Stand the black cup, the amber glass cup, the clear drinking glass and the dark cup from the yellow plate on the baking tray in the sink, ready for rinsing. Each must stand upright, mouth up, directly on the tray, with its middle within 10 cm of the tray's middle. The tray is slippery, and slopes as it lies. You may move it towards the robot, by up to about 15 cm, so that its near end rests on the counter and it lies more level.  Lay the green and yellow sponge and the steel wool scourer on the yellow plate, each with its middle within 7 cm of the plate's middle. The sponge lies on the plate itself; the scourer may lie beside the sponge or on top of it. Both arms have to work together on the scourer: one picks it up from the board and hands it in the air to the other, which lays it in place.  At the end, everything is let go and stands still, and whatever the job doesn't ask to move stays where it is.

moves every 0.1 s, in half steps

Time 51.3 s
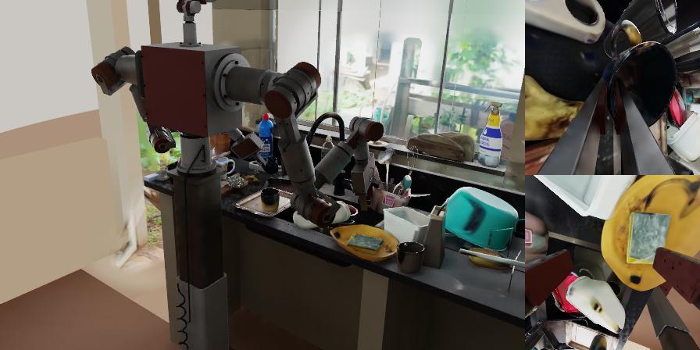C520 R595677664520597511459518411083e532655616 L501692819567575504563446445005e382638772 E500543

L496498498
hold
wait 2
L533506426500520500496e516506488
L598512261503560500496e554516458
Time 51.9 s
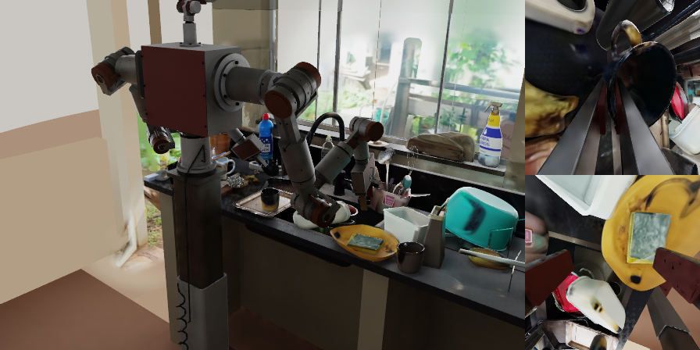C520 R595677664520597511459518411083e532655616 L506694806566575497556448436005e384639770 E500543

L576506311502546499496e544514466
L570494279500552497496e551512458
L564488263504558495496e556510454
L535488369499530496496e530506474
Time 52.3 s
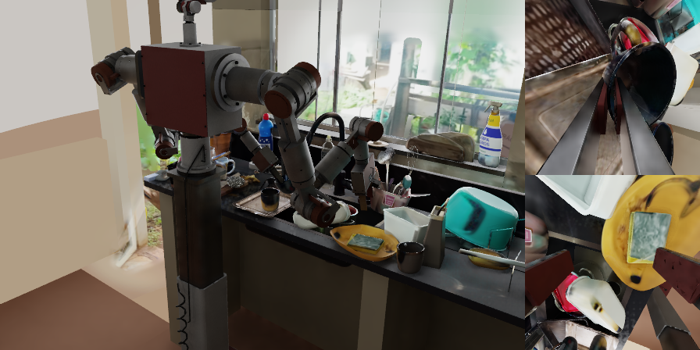C520 R595677664520597511459518411083e532655616 L521693759562573472526447420005e394642761 E500543

L505496481
hold
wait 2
L501508502
L500516500
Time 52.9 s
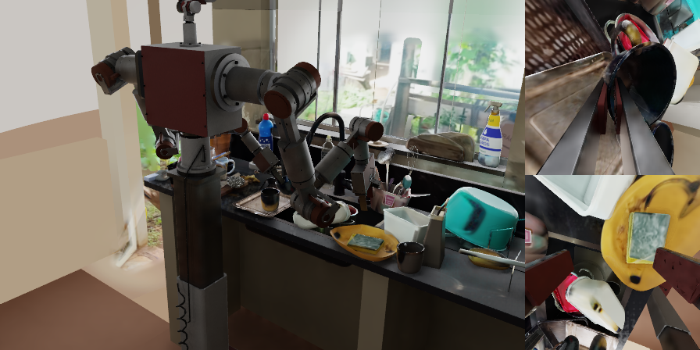C520 R595677664520597511459518411083e532655615 L521694759561574471526447419005e395642761 E500543

L498518501
L500518500
L500516500
L500516500
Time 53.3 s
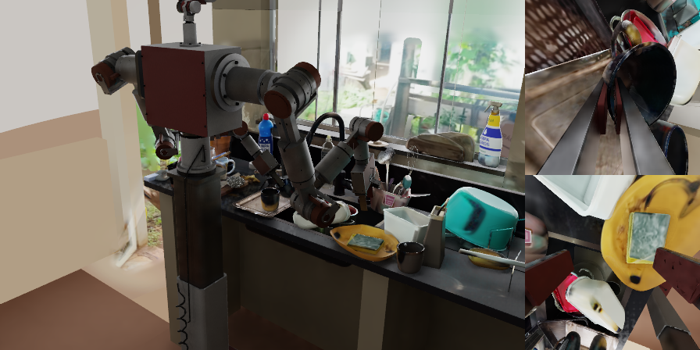C520 R595677664520597511459518411083e532655615 L521698760561574472526448419005e395643760 E500543

L500516500
L500516500
L500518500501500502496
L500518500
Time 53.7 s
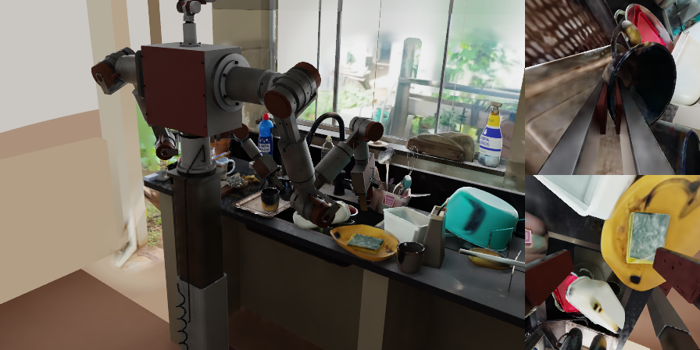C520 R595677664520597511459518411083e532655615 L521702760561574472526448419005e395643760 E500543

L502508499500500500528
L502500499500500500528
L500498500502500499514
hold
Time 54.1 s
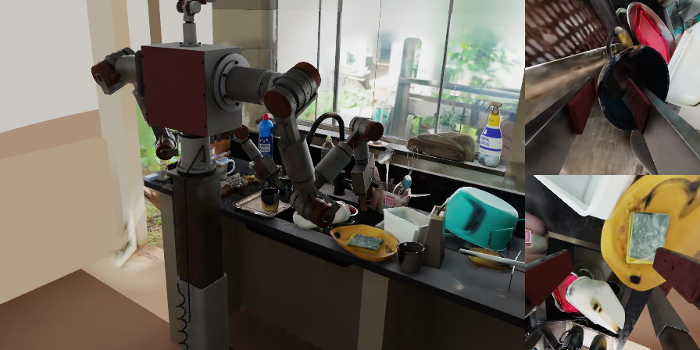C520 R595677664520597511459518411083e532655615 L521703760561574472526448419032e395643759 E500543

hold
hold
L485482507
L471464515
L478448530502498503510
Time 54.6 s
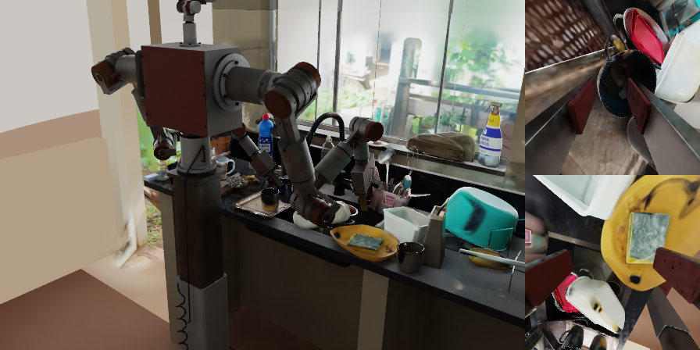C520 R595677664520597511459518411083e532655615 L518697761561574472526448419035e393643761 E500543

L486440541505494509510
L499430554510490513500
L507424563511488514500
L511420565511488514500
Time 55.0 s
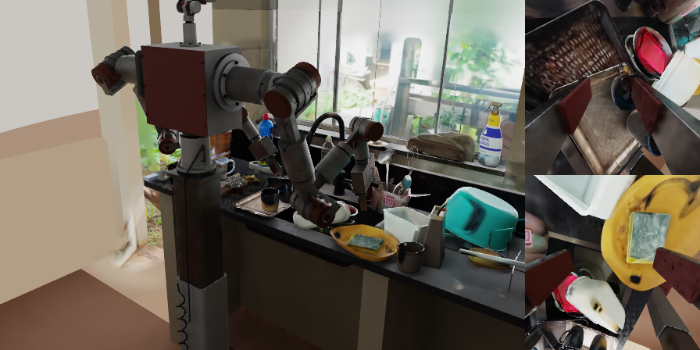C520 R595677664520597511459518411083e532655616 L516683774555582482538456419041e397636769 E500543

L511420565511488514500
L509432554510490513500
L510440545510492510500
L507466525505496503500
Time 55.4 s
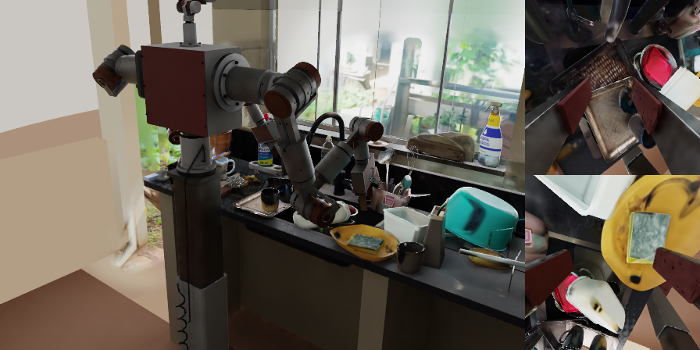C520 R595677664520597511459518411083e532655616 L518669784549587491547465419041e405627775 E500543

L502490506
hold
hold
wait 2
L483524526505492509500e501496502
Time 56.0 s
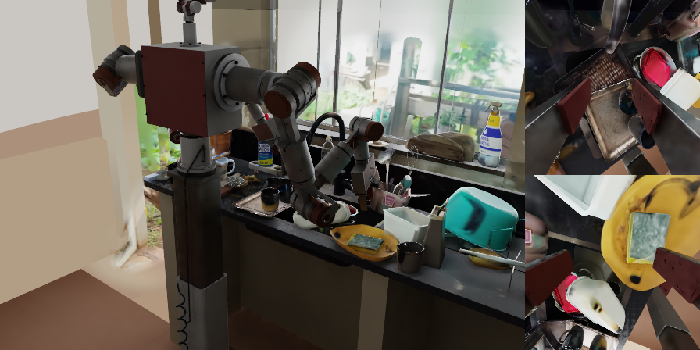C520 R595677664520597511459518411083e532655615 L518670786548587493549466419041e405626776 E500543

L431584597516474533500e499492508
L361628670530456558500e500486516
L301624709543446571500e496484518
L272588712551444572500e496482518
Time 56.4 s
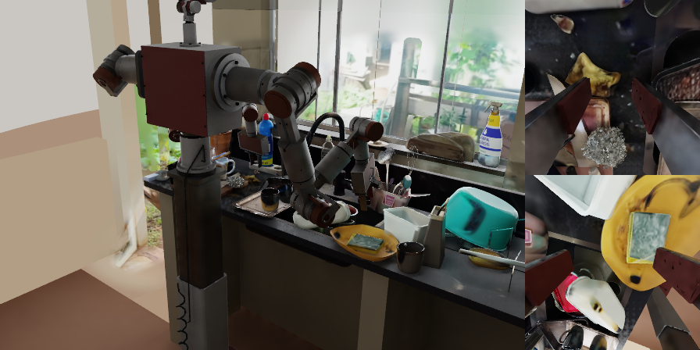C520 R595677664520597511459518411083e532655615 L485694821503597525579513439041e405624778 E500543

L292538676548452561500e497484515
L365506603530472538500e497490510
L450498537513490513500e497496505
L492500506
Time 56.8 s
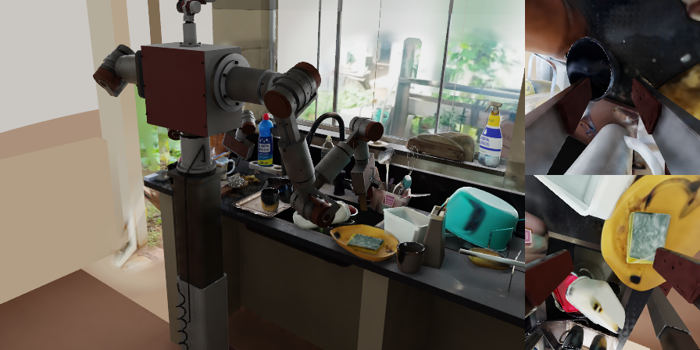C520 R595677664520597511459518411083e532655615 L461697840475588541581542460042e404622780 E500543

hold
hold
hold
L501502507498500497500
L501506517496500495500
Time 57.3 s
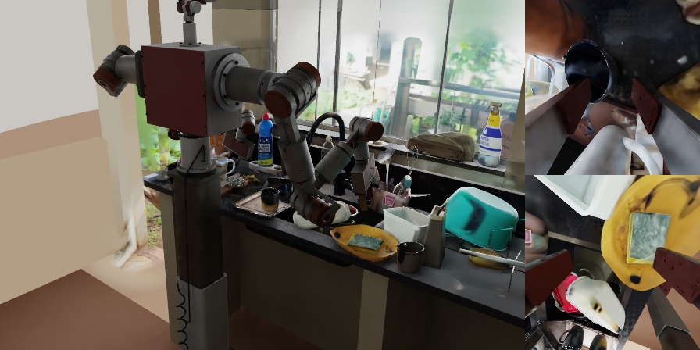C520 R595677664520597511459518411083e532655615 L462698841476588541582541459042e404622780 E500543

L499510518496500495500
L500512516
L497512512
L497514510
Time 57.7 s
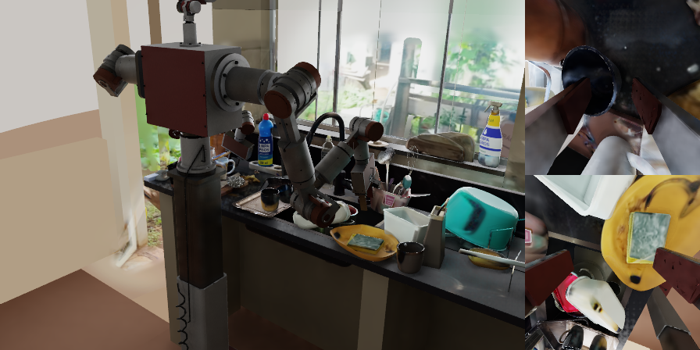C520 R595677664520597511459518411083e532655616 L460701845477589539582539459042e404621781 E500543

L498516507
L498514507
L496514508
L495516507
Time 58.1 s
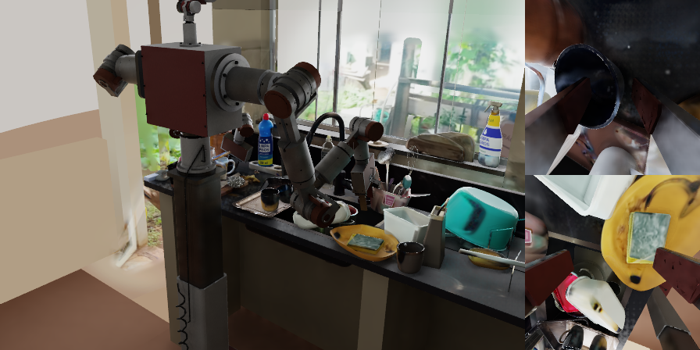C520 R595677664520597511459518411083e532655616 L459704847477589539583539459042e405621781 E500543

L498508504499502498460
L500502500499502498460
L498500501500500500478
L500500500500500500495
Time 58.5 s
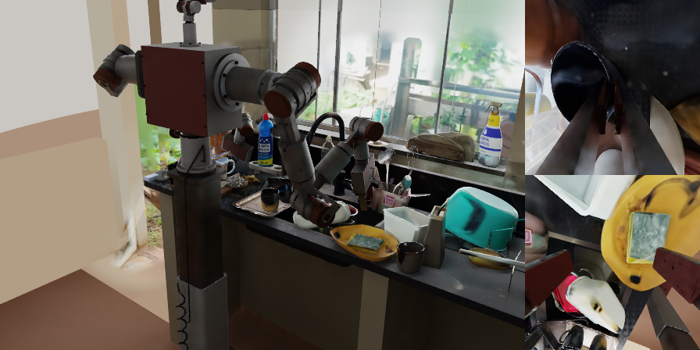C520 R595677664520597511459518411083e532655616 L460704847478589539582538458006e405621781 E500543

hold
hold
L505474496
L509446493500504500496
L530430479500514500496
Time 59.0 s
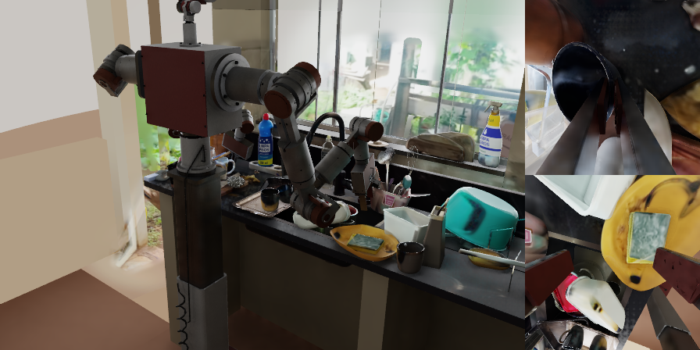C520 R595677664520597511459518411083e532655616 L462698845480590539581538456006e404620782 E500543

L549422469501522502496
L556420464503524500496
L557418463502524499496
L559418462500526500496
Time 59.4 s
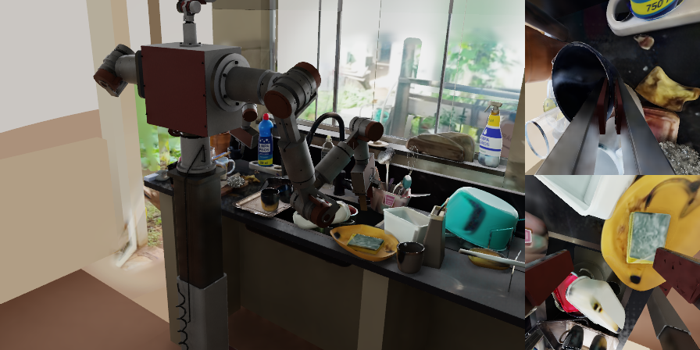C520 R595677664520597511459518411083e532655616 L473680838487589543572539442006e405618784 E500543

L559416462500526500496
L559416462502524499496
L559418462502524499496
L551430468500522500496e533484490
